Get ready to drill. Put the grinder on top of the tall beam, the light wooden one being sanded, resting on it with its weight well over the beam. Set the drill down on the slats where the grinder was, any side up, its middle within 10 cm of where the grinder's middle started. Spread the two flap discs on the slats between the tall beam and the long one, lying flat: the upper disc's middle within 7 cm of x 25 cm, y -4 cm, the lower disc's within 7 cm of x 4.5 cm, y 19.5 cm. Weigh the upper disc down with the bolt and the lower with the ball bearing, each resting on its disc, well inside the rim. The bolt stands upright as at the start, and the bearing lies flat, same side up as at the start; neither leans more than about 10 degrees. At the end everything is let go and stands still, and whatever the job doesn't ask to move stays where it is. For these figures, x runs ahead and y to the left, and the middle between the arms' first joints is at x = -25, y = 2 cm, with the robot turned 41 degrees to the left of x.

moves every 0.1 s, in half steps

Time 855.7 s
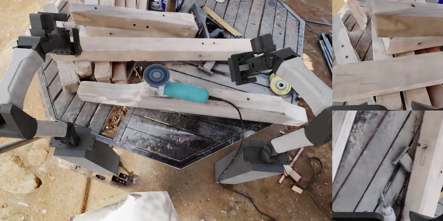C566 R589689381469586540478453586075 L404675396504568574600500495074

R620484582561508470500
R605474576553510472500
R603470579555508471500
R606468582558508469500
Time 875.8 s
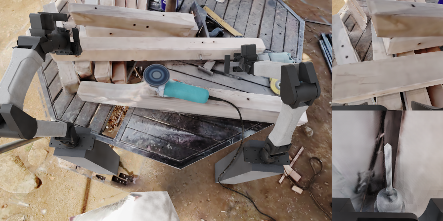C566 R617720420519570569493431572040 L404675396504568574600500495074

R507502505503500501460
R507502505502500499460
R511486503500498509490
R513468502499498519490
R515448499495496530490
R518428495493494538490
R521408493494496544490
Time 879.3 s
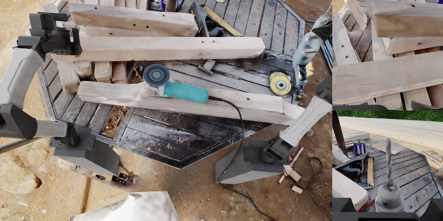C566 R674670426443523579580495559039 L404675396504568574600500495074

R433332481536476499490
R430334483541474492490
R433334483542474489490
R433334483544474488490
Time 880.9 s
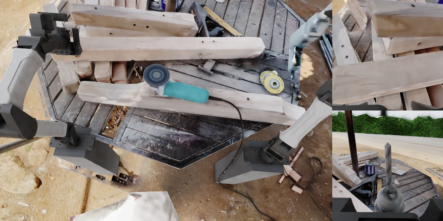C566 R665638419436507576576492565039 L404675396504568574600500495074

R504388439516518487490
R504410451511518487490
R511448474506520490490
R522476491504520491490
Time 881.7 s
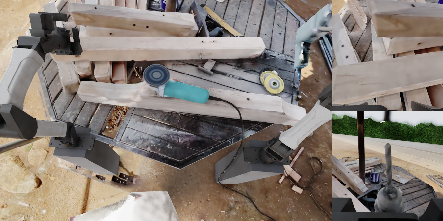C566 R660623409434503575574488566039 L404675396504568574600500495074

R544508515503526489490
R540510515502526490490
R533508516501522493490
R526508516500518496490
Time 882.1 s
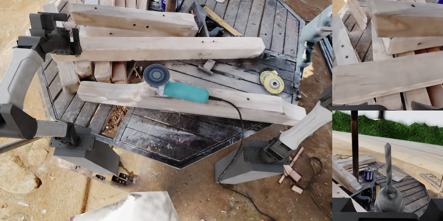C566 R664623410439505579578485561039 L404675396504568574600500495074

R515506512499512498490
R508502507499506498490
R501494502
R496490500
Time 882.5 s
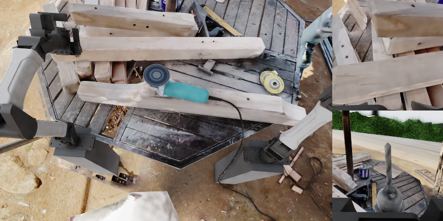C566 R666626411444507582581486557039 L404675396504568574600500495074

R495486498
R493484499505496497490
R496484500505496497490
R496488500505496497490
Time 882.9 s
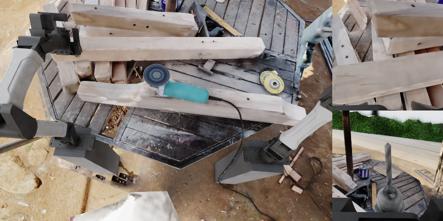C566 R666625411444507582581486557039 L404675396504568574600500495074

R496492502
hold
hold
hold
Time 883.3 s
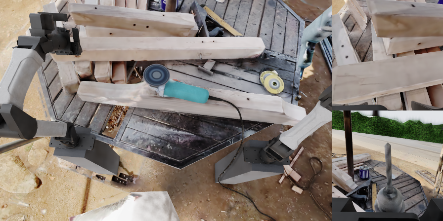C566 R665624410443506582581486557039 L404675396504568574600500495074

R500500504
R503500505
R503502505
R505502506
R505500506
R505500506
R478494496503496496490
R451486488503492496490
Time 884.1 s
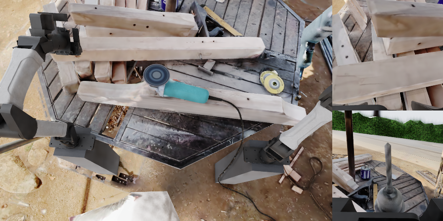C566 R664624410442506581580487558039 L404675396504568574600500495074

R427480477503488496490
R402466468502484495490
R389452461505482493490
R409452460505486493490
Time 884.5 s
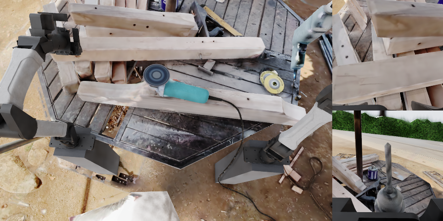C566 R655624409437507578577488563039 L404675396504568574600500495074

R415456454504486495490
R419468454501486497490
R421480460499486498490
R440496473497490499490
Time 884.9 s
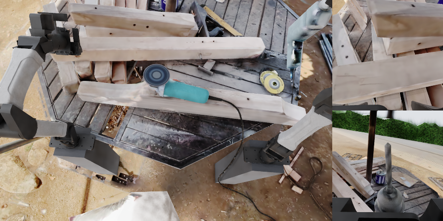C566 R641615402432506573571483568039 L404675396504568574600500495074

R435500475496486500490
R432502474496486500490
R425498469496484500490
R440496473497488499490
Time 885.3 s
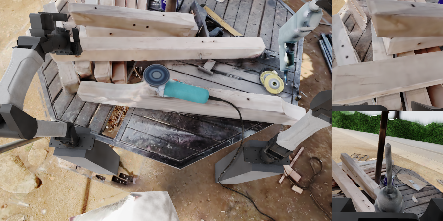C566 R628612398426507567565484574039 L404675396504568574600500495074

R435490466497486499490
R433488463497486499490
R429488463497484499490
R442492472499486498490
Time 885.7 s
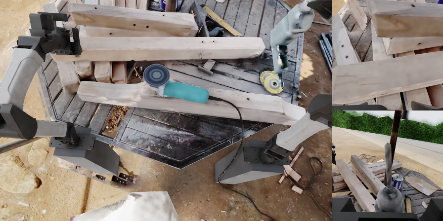C566 R619610393422507562560484578039 L404675396504568574600500495074

R439488466499486498490
R438482463499486498490
R430476458501484497490
R445480463504486498490
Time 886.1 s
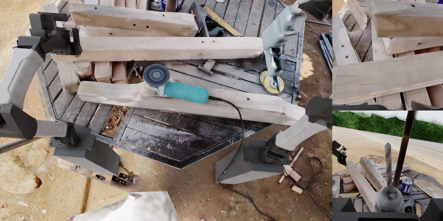C566 R607606387416508554553485583039 L404675396504568574600500495074

R442482458502484499490
R440488455500484500490
R436494455496480500490
R448502471492484502490
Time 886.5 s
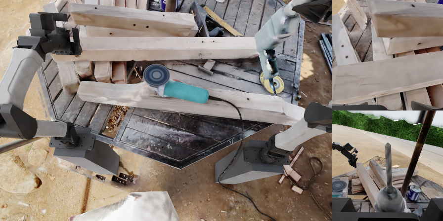C566 R596601378412507547545481587039 L404675396504568574600500495074

R448506471492482502490
R449506468494482501490
R445504463496480500490
R457508475494484501490
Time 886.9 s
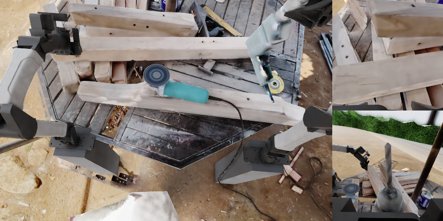C566 R587599369408507538536481591039 L404675396504568574600500495074

R454510472493480499490
R452512473491480500490
R446514470491476500490
R456518485493480499490
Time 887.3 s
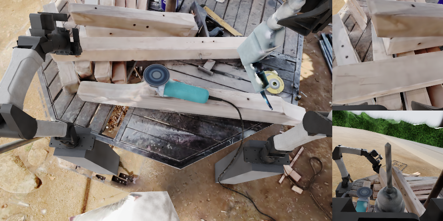C566 R578597359404507527525480595039 L404675396504568574600500495074

R457518482493478499490
R454522481490476498490
R446522479490472498490
R454520490493478499490
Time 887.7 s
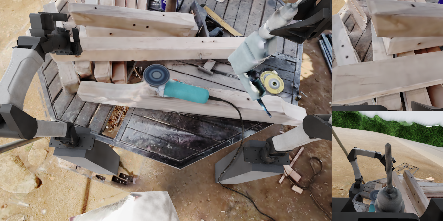C566 R570596349401507514512481597039 L404675396504568574600500495074

R452520487493476499490
R448522482495474498490
R439524482492468497490
R427532486489464497490
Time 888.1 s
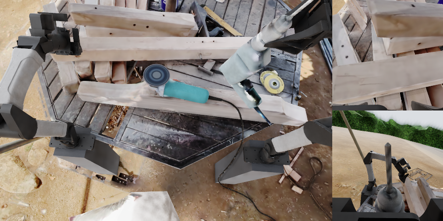C566 R562594337400506498497479598039 L404675396504568574600500495074

R426538496489464497490
R429538506491470496490
R422548514491470496490
R414552518494470497490
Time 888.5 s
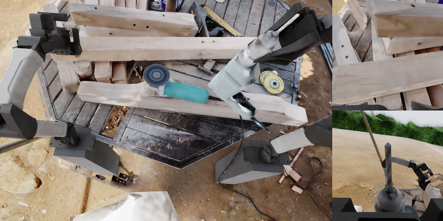C566 R553597327403507477477483596039 L404675396504568574600500495074

R410554522496470497490
R409564529499476498490
R409574534502480499490
R409586537502482499490
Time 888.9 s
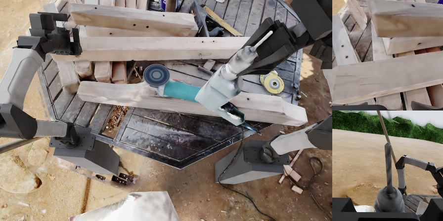C566 R545603322408507462462485591039 L404675396504568574600500495074

R427566543502490499490
R430564539504492500490
R430564530506488503490
R420580524506484503490
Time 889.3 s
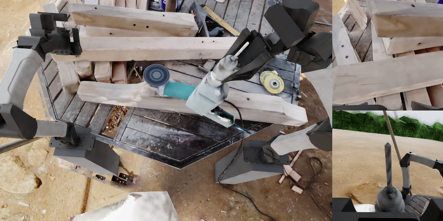C566 R536613322411508455454486588039 L404675396504568574600500495074

R432570525504488503490
R437572522503490501490
R439574521504488503490
R432584517505486504490
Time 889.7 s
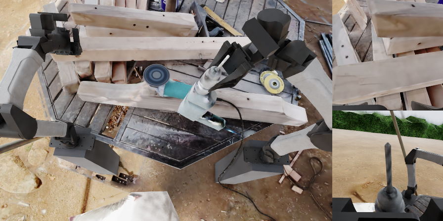C566 R530623321414508449448486585039 L404675396504568574600500495074

R442598519505488504490
R453598522505492504490
R467590527505496504490
R477568521505496506490
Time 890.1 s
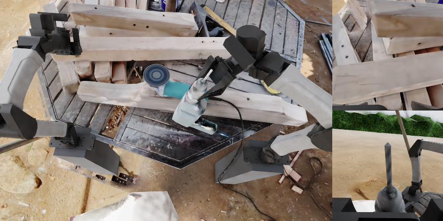C566 R525637321417509446445489583039 L404675396504568574600500495074

R482540516506498508490
R485526515509498509490
R489522513509498509490
R489524510506498508490
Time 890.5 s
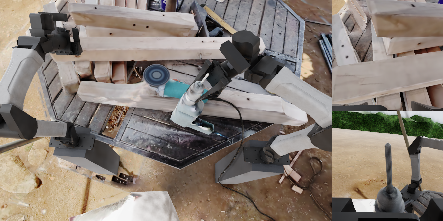C566 R524643322416509446445487583039 L404675396504568574600500495074

R491528509505498506490
R493528508505498504490
R495524507505498504490
R495522507505498504490
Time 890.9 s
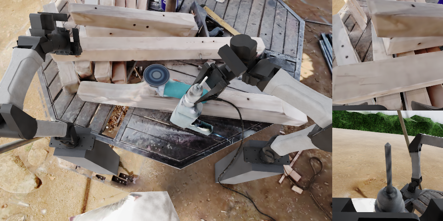C566 R523646323416509446445488583039 L404675396504568574600500495074

R493520508505498506490
R493514508505498506490
R495508507505498506490
R495502507505498506490
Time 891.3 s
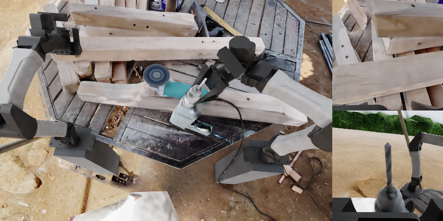C566 R523648323416509446445487583039 L404675396504568574600500495074

R495502507505498506490
R497504506505498504490
R497504506503498505490
R497504506503498505490
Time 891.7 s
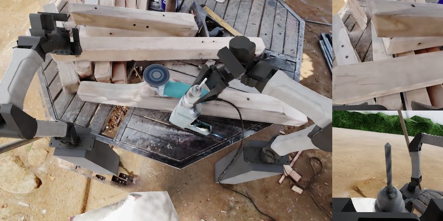C566 R523648323416509446445486583039 L404675396504568574600500495074

R497502506503498505490
R497498504
R497494504505498504490
R496494505505498504490
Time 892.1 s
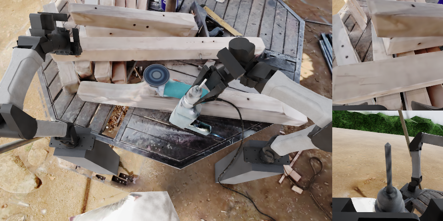C566 R523649323417508445445486582039 L404675396504568574600500495074

R496494505
R496494505
R496522509504498503490
R497550515504496503490
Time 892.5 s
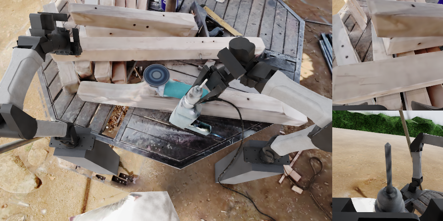C566 R524649323417508444444485581039 L404675396504568574600500495074

R489576510509494500490
R480598506514494493490
R467588488522498486490
R458578472529502478490
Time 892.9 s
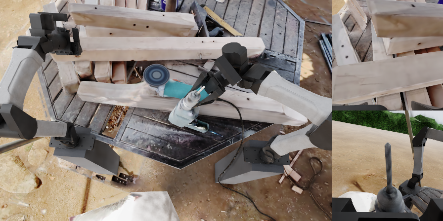C566 R523657324418511444443480580039 L404675396504568574600500495074

R451566454533504473490
R452556444534502471490
R453564450537506472490
R457572461541510470490
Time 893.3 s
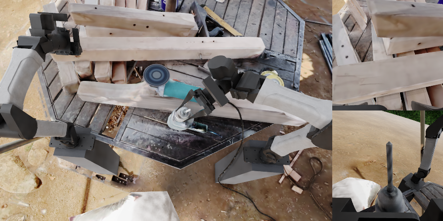C566 R516662313420528446440473575039 L404675396504568574600500495074

R461580469542512469490
R464588474546516467490
R465596480549518468490
R463604486550522467490
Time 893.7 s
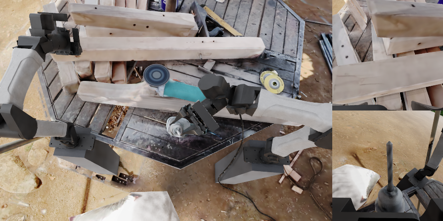C566 R510667301423543453438464569039 L404675396504568574600500495074

R463612494553526468490
R462618500554530469490
R463624508557532470490
R464628514559536471490
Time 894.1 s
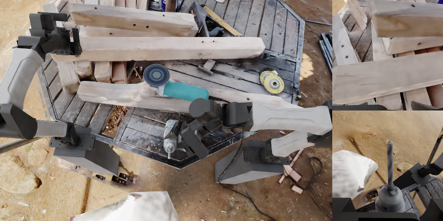C566 R506675291425555464437455563039 L404675396504568574600500495074

R469632518562538472490
R474634523565538473490
R479636529565538473490
R482634534567538474490
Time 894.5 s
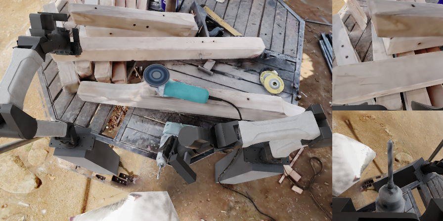C566 R500684283426564477437447557039 L404675396504568574600500495074

R483634541570540474490
R486632546574540473490
R490626555576542473490
R493622560576542473490
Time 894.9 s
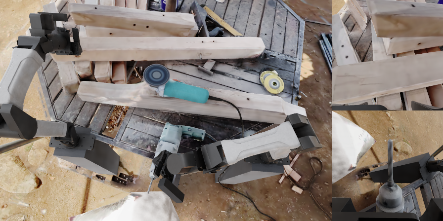C566 R495697277429570492436440548039 L404675396504568574600500495074

R499616564577540475490
R508610566579538474490
R518596569570534474490
R528594571569528473490
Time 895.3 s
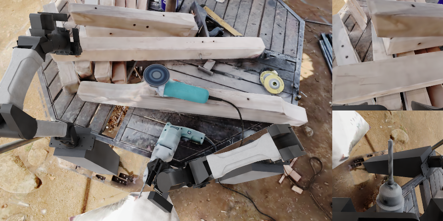C566 R490704276430571507438434544039 L404675396504568574600500495074

R537592571568524471490
R541594569570524470490
R543596570571522467490
R548588570566520466490
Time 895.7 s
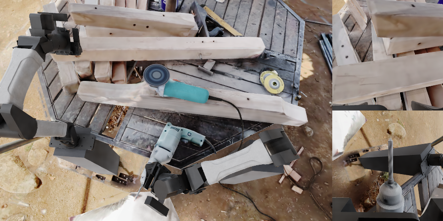C566 R488709275429569516440430540039 L404675396504568574600500495074

R551584571563518465490
R553582571563518465490
R553586571565518464490
R555588571566518463490
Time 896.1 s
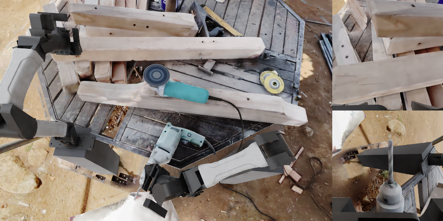C566 R487711275430569519440429537039 L404675396504568574600500495074

R557590570566518463490
R560582572565518464490
R562574571560518464490
R563570573558518465490
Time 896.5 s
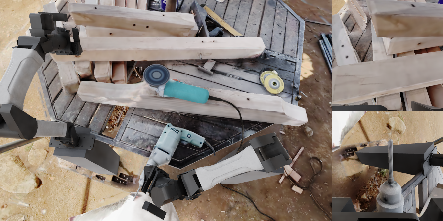C566 R486713274430568522440428535039 L404675396504568574600500495074

R563568573557518466490
R563568573557518466490
R563568573557518466490
R564564575555518467490
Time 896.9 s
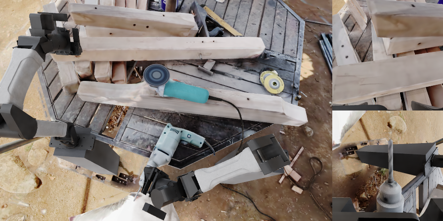C566 R486715274431568523439428532039 L404675396504568574600500495074

R563554578551520469490
R562538580544524472490
R561522581541526479490
R560518579538524478490
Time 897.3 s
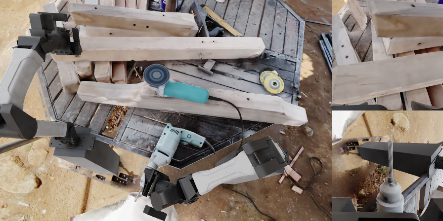C566 R486719274432569526436428527039 L404675396504568574600500495074

R561518577538524478490
R559518573535520477490
R558518567533518476490
R554518560530514475490
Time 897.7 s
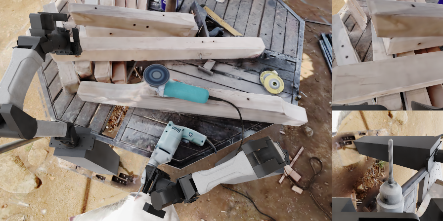C566 R488719277434567533438426527039 L404675396504568574600500495074

R551518550525512475490
R545518538522508477490
R539516527518506479490
R535514520515502481490
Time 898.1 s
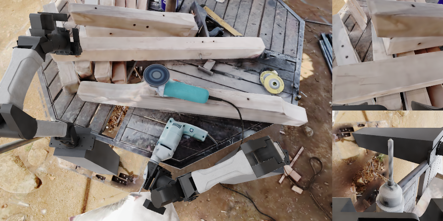C566 R489719281436567539438426525039 L404675396504568574600500495074

R533514516515502481490
R531514516513502482490
R527512513511500483490
R523510509509500486490
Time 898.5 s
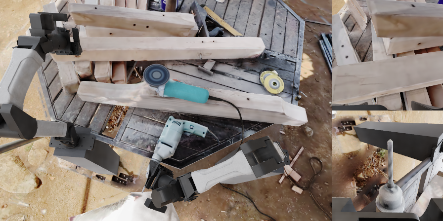C566 R492720283440568542435428523039 L404675396504568574600500495074

R515508503504500491490
R510504502
R506504499
R503502496
